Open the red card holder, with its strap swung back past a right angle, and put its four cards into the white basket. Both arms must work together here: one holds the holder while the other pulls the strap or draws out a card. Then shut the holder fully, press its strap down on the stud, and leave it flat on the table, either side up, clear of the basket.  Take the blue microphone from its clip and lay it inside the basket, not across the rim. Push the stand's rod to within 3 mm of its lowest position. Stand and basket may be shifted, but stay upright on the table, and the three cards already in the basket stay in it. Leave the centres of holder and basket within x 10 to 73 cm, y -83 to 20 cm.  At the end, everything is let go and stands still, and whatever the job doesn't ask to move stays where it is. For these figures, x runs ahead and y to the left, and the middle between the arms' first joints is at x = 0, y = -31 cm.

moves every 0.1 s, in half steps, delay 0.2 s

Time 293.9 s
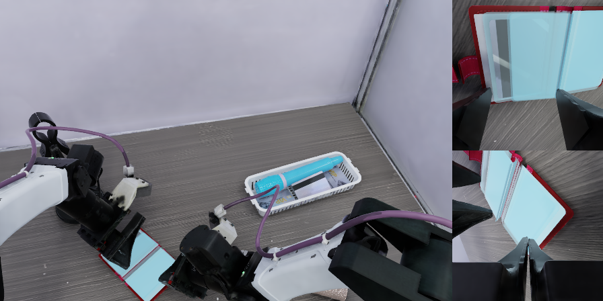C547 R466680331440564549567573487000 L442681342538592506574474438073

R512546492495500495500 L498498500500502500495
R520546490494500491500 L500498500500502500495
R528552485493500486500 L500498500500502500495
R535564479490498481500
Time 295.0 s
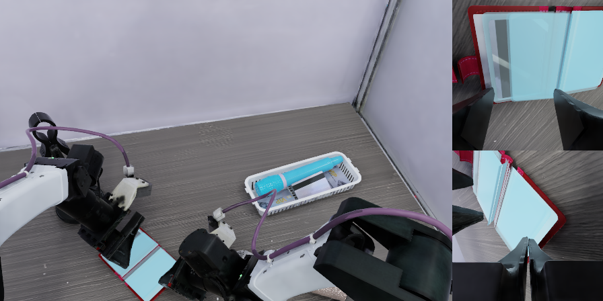C547 R466683331440564548567573487000 L443681342538592506574474438068

R565608464481498463500 L539502490500510498500
R565608464481498463500 L541500490499510496500
R567608465481498461500 L543500489497510493500
R567608463481498461500 L543498489498508489500
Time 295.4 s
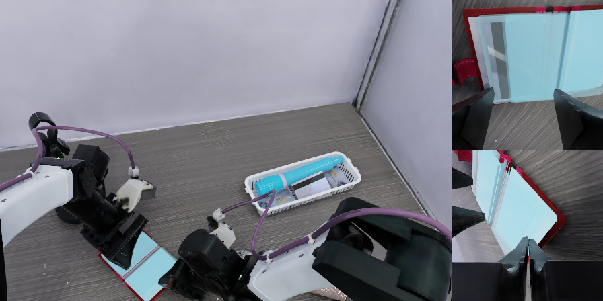C547 R465683331440564548567573487000 L443681342535594506573477435068

R567608463481498461500 L541498488497506487500
R567608463481498461500 L541494490497506487500
R567608463481498461500 L541494488497506487500
R567608463481498461500 L541488490497506485500
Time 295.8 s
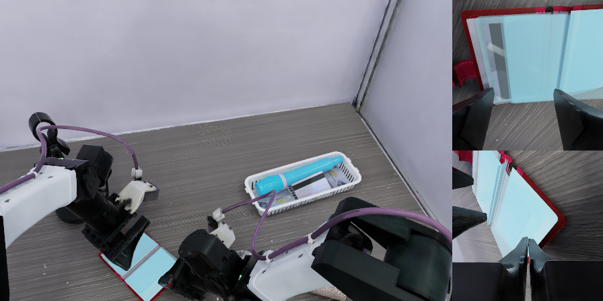C547 R465684331440564548567573487000 L443681342532594506572479434068

R569608463481498461500 L543482491497504485500
R569608465481498461500 L542478493497504485500
R569608465481498461500 L542472493499504485500
R567608463481498461500 L542468493499506485500
R567608463481498461500 L542464493499506485500
R567608463481498461500 L542462493499504485500
R567608463481498461500 L542464493499504485500
R567608463481498461500 L540466494499504485500
R567608463481498461500 L533468499501502486500
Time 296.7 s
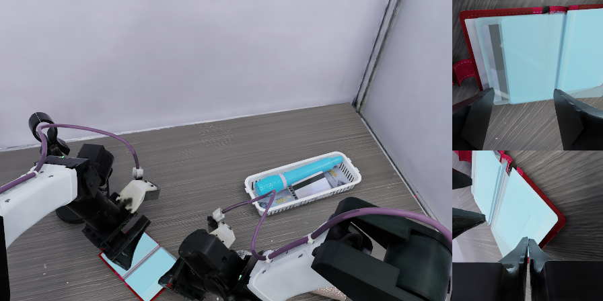C547 R465684331440564548567573487000 L444681341533594505572478434068

R564602466481500463500 L523468507502500488500
R562598468483500466500 L519470508504500491500
R552578474485500472500 L519472508504500491500
R541560478490500480500 L517476508504498491500
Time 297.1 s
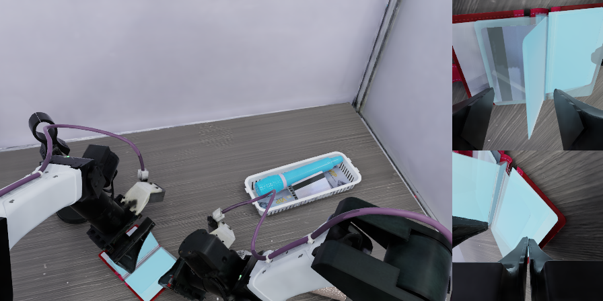C547 R465684331440564548567573487000 L447680340535594502570476433068

R530542484493500486500 L509482504503498495500
R519524488495500493500 L501484506
R517506489498500498500 L496488507
R515486489500500502500 L494492507
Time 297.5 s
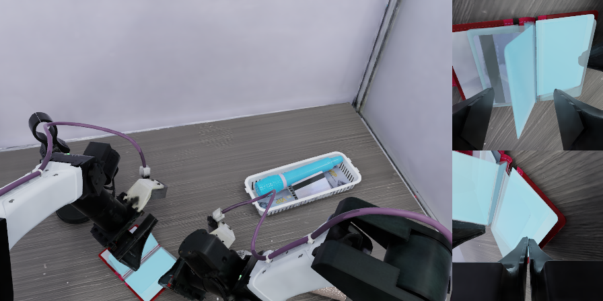C547 R465683331440564548567573487000 L449678340539592502569472433068

R526468481499502506500 L495498503
R535454477498504510500 L494504501
R538450475498506512500 L496504501
R533456478495508513500 L496504499
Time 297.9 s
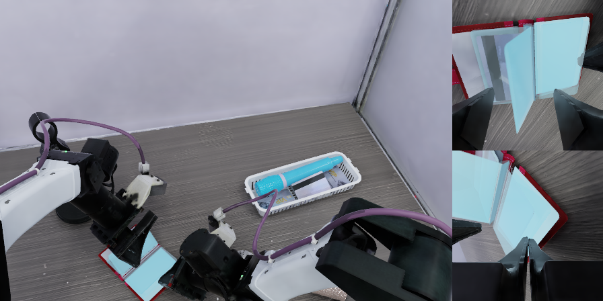C547 R466681331439563549566574487000 L449676341540592504569473433068

R529474479493510513500 L496504499
R529488479492510511500 L496504499
R526492481492508511500 L496504499
R520486484494508511500 L496504497
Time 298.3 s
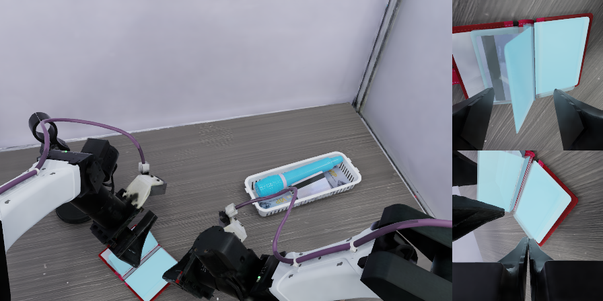C547 R469673329437558551561578486000 L449676341540592504569473433068

R517482485495508513500 L496504499
R515478487495508513500 L496504499
R515480485495506513500 L498504498
R513486488496506511500
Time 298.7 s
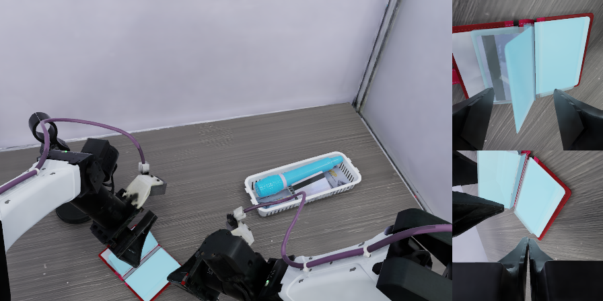C547 R472672328437558552559579483000 L449676341539592504569473433068

R511492488496504509500
R508498489496502507500
R508500489497502505500
R508500489497502505500
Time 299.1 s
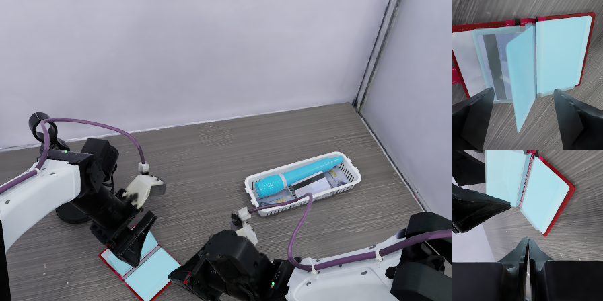C547 R472669327436556553556581481000 L449676341539592504569474433068

R508500489497502505500
R506500491
R503496496
R498494500
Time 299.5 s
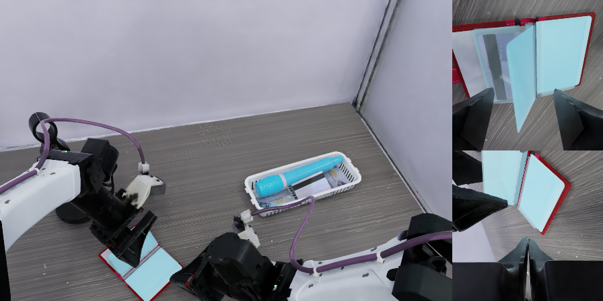C547 R473670326436556552555581480000 L449676341539592504569474433068

hold
hold
hold
hold
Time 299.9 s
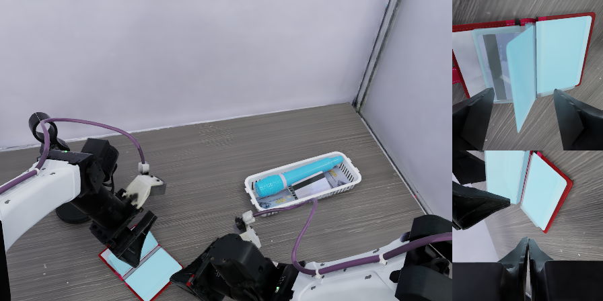C547 R473669326435555553553582480000 L449676341539592504569474433068

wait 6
L498492489500496500506
L496482481500492500506
L508474469502490500505
L524460472506492499500
L538458475508494500494
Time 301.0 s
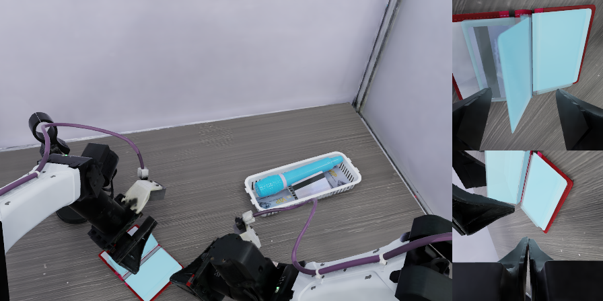C547 R473669326435555553553582480000 L449677337538592501570472435073

L547464481511498498494
L537478489508498500495
L528492492506496499489
L523498497506496499489
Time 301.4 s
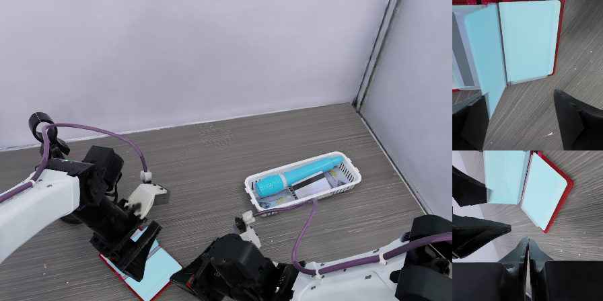C547 R473669326435555553553582480000 L453672331538592502571472436068

L525500497508498500492
L524496503508498500500
L521496508511498498491
L516500512511498498491
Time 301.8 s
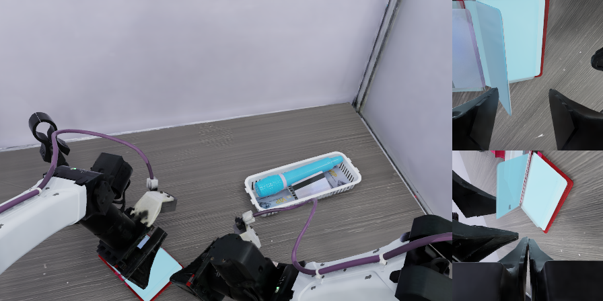C547 R473669326435555553553582480000 L457673328538593501572471437057

L512504511511498498493
L514506511511500498500
L514504513511500498500
L511500515511500498500
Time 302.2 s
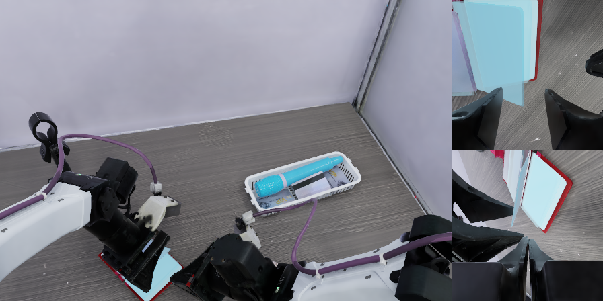C547 R473669326435555553553582480000 L458675326538593501573471438049

L509494516511500498500
L508492518511500498500
L507490518511500498500
L507492516510500500500
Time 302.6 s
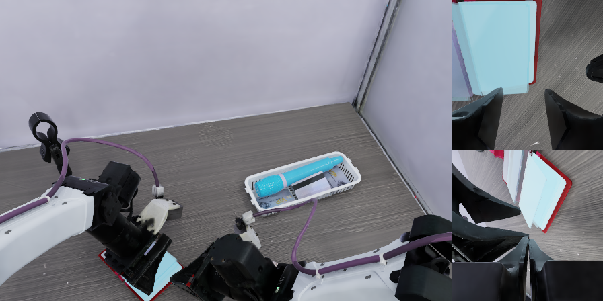C547 R473669326435555552553582479000 L459676326538593501573471438048

L507490516510500500500
L507492514508502500500
L504494509506500499500
L501498506
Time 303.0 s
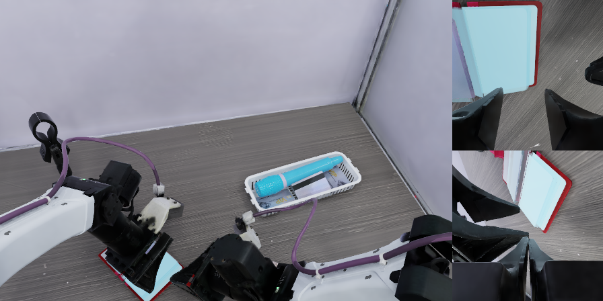C547 R473669326435555552553582479000 L460675327538593504573473437048

L499498504
hold
hold
hold
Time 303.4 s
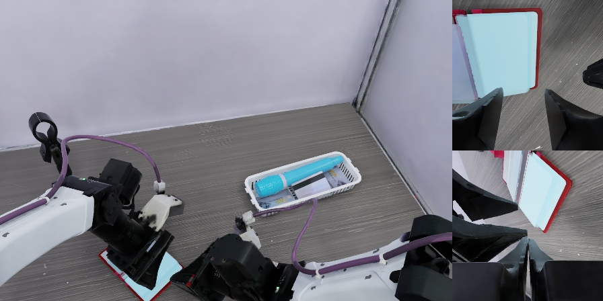C547 R473669326435555552553582479000 L460675328538592506573474436048

R497502504500500502514 L478490516498500500493
R492504507499500504505 L458480534498502500493
R475514521498504512506 L442476551498502500487
R458522534496508520500 L432478563498502500491
R444530545495510525508 L432506553492504500481
